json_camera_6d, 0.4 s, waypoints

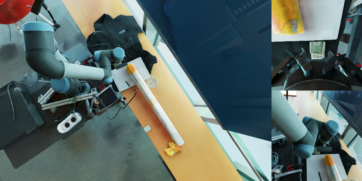R -158 -245 1260, -17 -1 99, -90 42 -15, 85. Camera 1302, 0 -9 -100
{"arm": {"position": [-0.158, -0.245, 1.260], "rotation": [0.409, 0.909, 0.080, -0.897, 0.416, -0.150], "gripper": 0.085}}

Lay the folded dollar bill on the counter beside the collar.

{"arm": {"position": [-0.161, -0.244, 1.263], "rotation": [0.402, 0.912, 0.084, -0.898, 0.410, -0.157], "gripper": 0.085}}
